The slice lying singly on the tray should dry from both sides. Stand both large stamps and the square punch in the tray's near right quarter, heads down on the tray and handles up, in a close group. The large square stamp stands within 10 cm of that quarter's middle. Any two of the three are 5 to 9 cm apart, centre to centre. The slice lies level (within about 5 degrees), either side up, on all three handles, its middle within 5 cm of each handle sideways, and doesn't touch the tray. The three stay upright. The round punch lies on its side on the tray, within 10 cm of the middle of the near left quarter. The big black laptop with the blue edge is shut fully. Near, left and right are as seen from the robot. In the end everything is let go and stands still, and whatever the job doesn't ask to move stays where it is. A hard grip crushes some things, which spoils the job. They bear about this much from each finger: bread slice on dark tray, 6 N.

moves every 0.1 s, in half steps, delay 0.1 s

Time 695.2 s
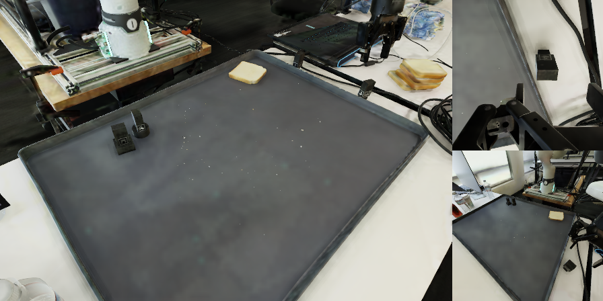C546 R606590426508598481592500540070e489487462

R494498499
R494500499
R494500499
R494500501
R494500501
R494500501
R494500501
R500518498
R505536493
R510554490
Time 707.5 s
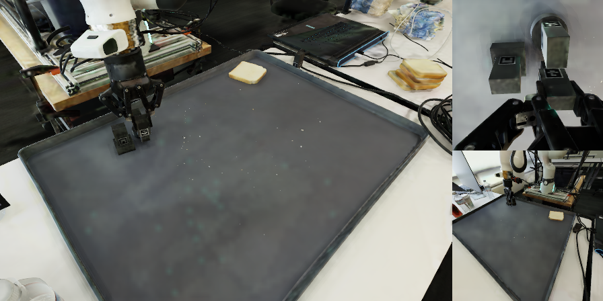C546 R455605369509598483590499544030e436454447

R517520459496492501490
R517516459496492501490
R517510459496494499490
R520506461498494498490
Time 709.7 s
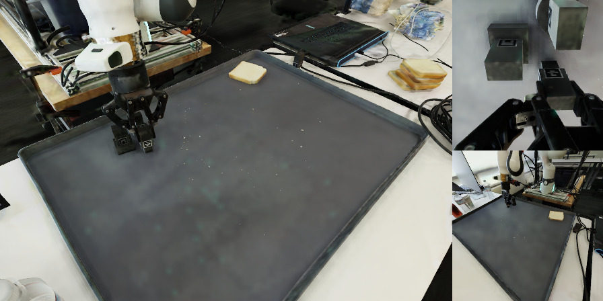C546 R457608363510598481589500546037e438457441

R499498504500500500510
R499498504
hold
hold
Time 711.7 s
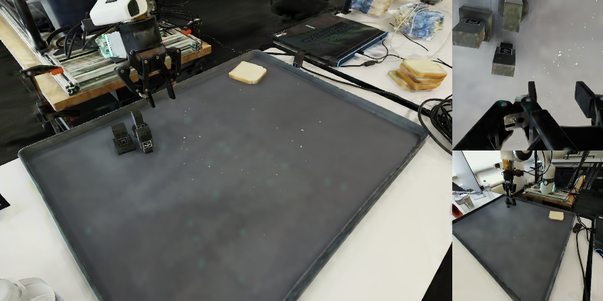C546 R470591376520597485575495566047e428448460

R568498554496464491500
R561496550496466493500
R563496553496464491500
R564496555496462491500
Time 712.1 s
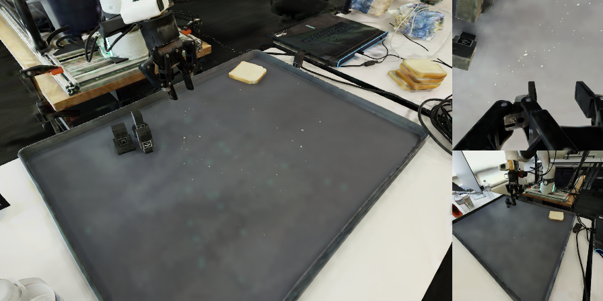C546 R480591385526596489562492578047e428448462

R559496552498466490500
R561496554496466491504
R563498553496464491500
R561498550496466491500
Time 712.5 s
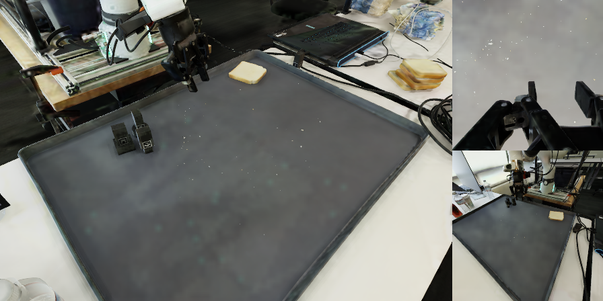C546 R489591394533594494546490588052e429447464

R563498551496464491500
R565498551496464491500
R562498545496468493500
R566498545496466491500
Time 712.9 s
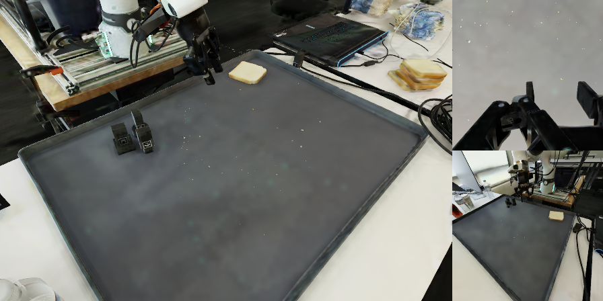C546 R498591404537593500528489595052e430447465

R572498545496464491500
R566498538496468491500
R570502539496466491500
R573504543496466491500
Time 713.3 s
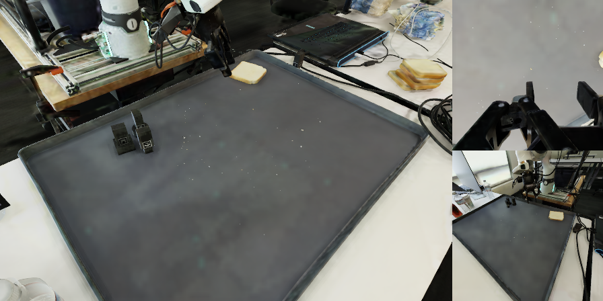C546 R508590413542591507510488599052e431447467

R568508538496468493500
R570512539497466495500
R573516541497464495500
R570516535497468495500
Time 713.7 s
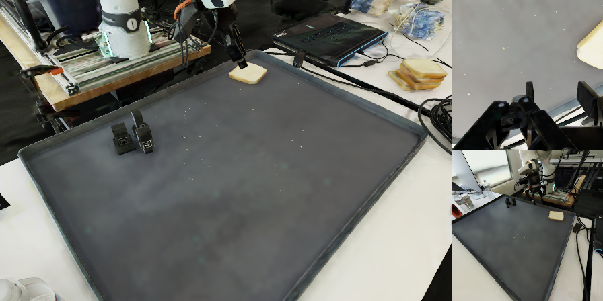C546 R517589423544588514491489599052e433448467

R572518539496468493505
R577520542496466493505
R572520537496468493500
R575520540496468493500
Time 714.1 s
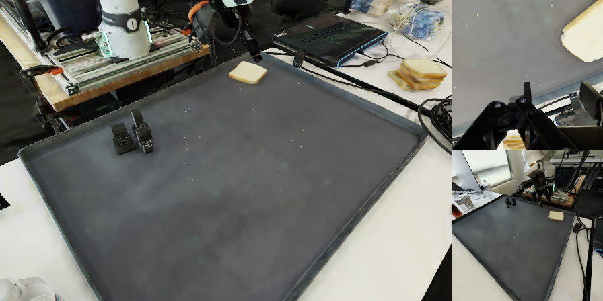C546 R526589431545586522473491596057e438449467

R577520542496466493500
R572520539497468495500
R577522542497466495500
R578522544496466493500
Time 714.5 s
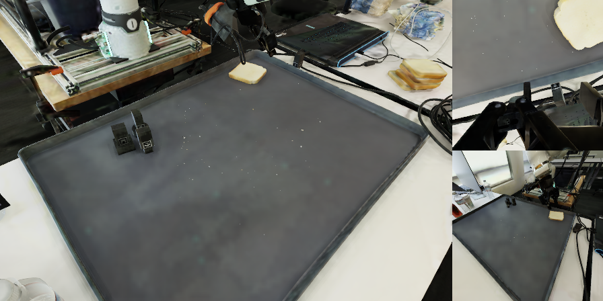C546 R536589440545585529456493590057e443450467

R572524539497468495500
R572524539497468495500
R568524536497470495500
R562524531497472497500
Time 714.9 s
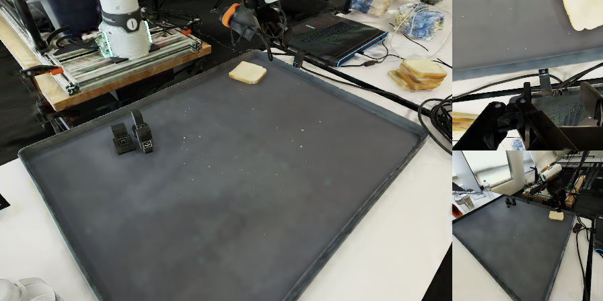C546 R545589448544583535442496581057e448452467

R553526525497476497500
R540526512498482498500
R534524507498484498500
R530524506498486500500
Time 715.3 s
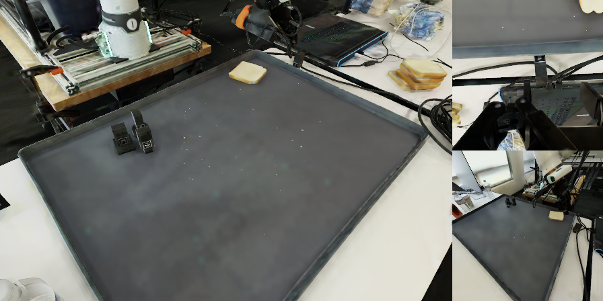C546 R550589453542582539434498575057e452453466

R530522506498488500500
R528522506498490500500
R528522506498490500500
R526522506498490500500
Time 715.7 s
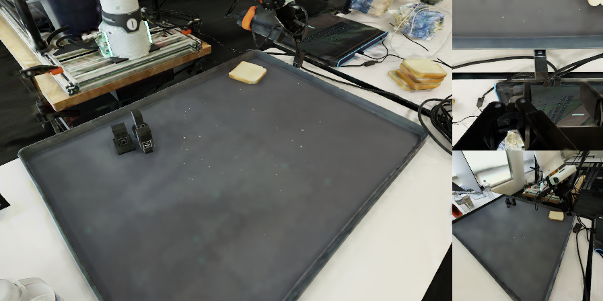C546 R553589455541581541430499571057e453454466

R526522504498490500500
R521522501498492502500
R518522498498494502500
R513522495
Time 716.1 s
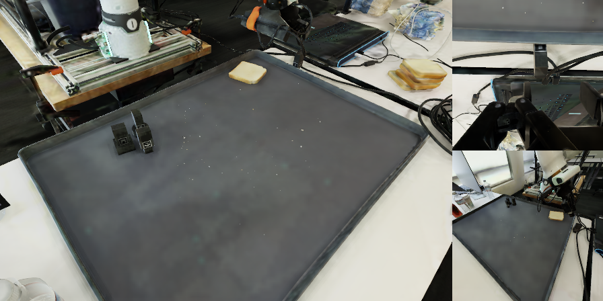C546 R555589457540581543428500569057e455455466

R511522493
R511522493
R511522493
R511520493
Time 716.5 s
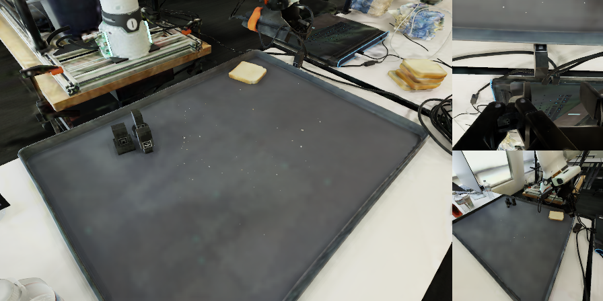C546 R555590457540581543427500568057e456455466

R507514494
R505508495
R501502496
R499496496
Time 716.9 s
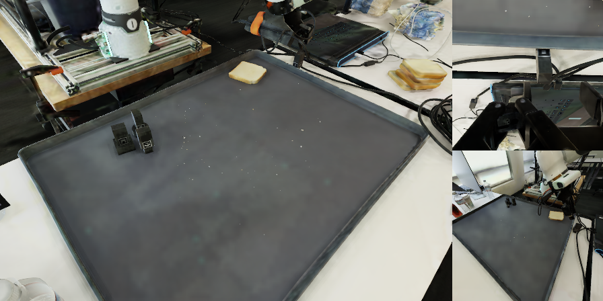C546 R556593456539582543426499568057e458456465

R498494498
R498496498
R498496500
R498496500
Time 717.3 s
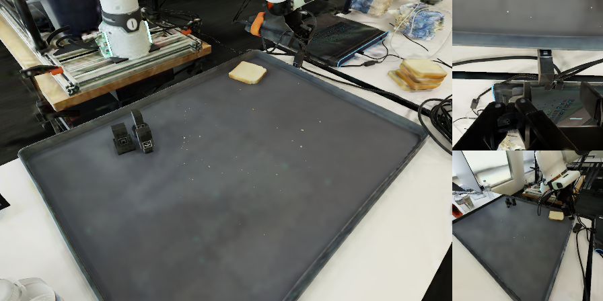C546 R557593456539582543426499568057e459457465

R498496500
R498496500
R498496500
R498496500
R506514509
R516532517498504500500
R526550525
R533564527498508500500
R531558520
R532558515
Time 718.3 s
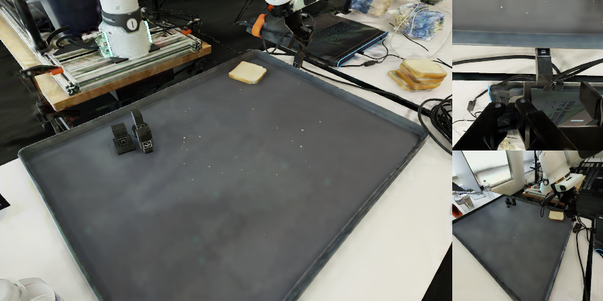C546 R559597460539582542428499569057e461459465

R531554511
R528544506
R526542506
R524540507
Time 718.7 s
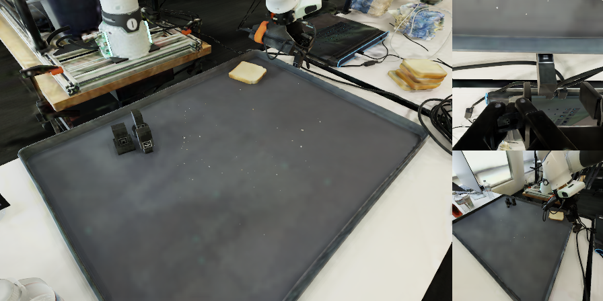C546 R561602462539582542428499569057e466461464

R523540509
R522538507
R520538508
R520536508
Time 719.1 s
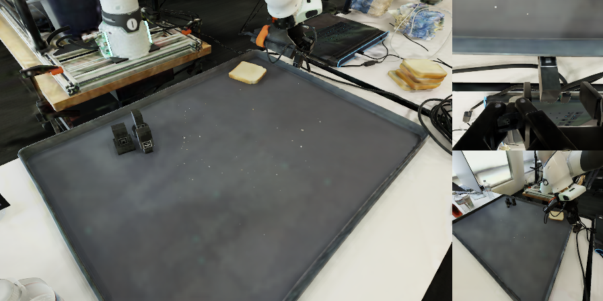C546 R563605464539582542428499569057e468463464

R518536508
R516532507
R513528503
R512524499
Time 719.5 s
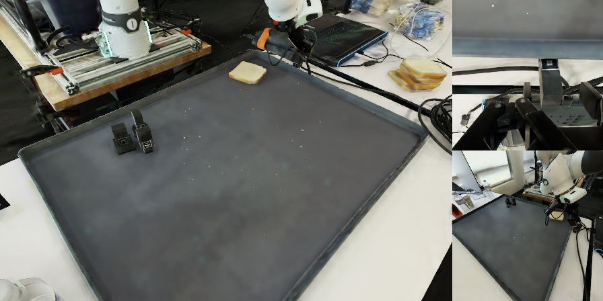C546 R563607465539582542428499569057e470465463

R512520497
R510518498
R510518498
R506518501
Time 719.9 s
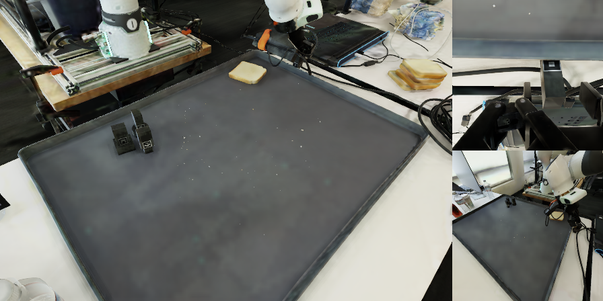C546 R564608465540582542428499570057e471466463

R504514499
R503508497
R501502496
R501498496
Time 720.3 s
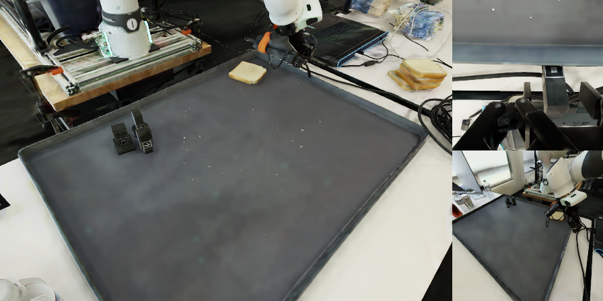C546 R565610465540582541429500570057e473467464

R500496498
R498496500
R498496502
R498496502
R498496502
R498496500
R498496500
R498496500
R498496500502500500460
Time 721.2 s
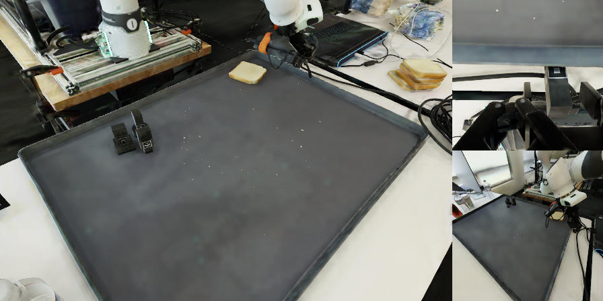C546 R565610465540582541429500570057e473467464

R498496502502500500460
R498496502502500500460
R498496502502500500460
R498496502502500500466
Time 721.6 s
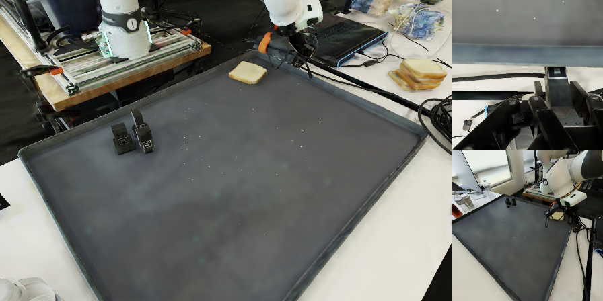C546 R565610464540582541429500570026e473467464

R497496503502498500475
R497498503502498500481
R497498503502498500481
R496498501502500500481
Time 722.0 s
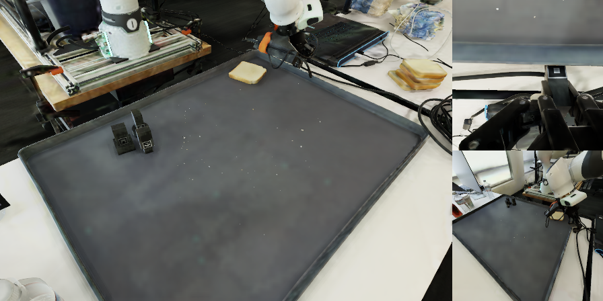C546 R565610465540582541429500570020e473467464

hold
hold
hold
hold
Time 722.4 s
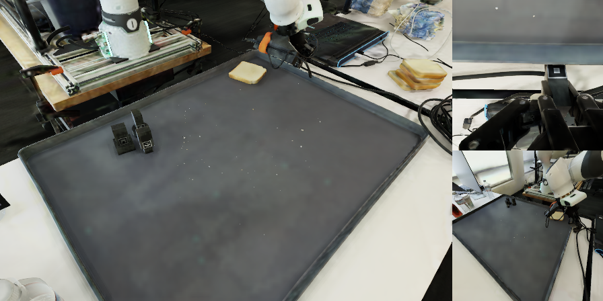C546 R565609465540582541429500570020e472467464

R496474501
R498446502
R498410500
R496386501
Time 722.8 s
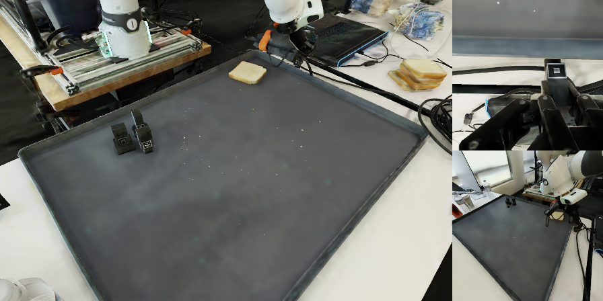C546 R566605465541581542428501570020e469464464

R486398491490500510490
R473420481484498518490
R463458473473498527490
R462486468466498532490
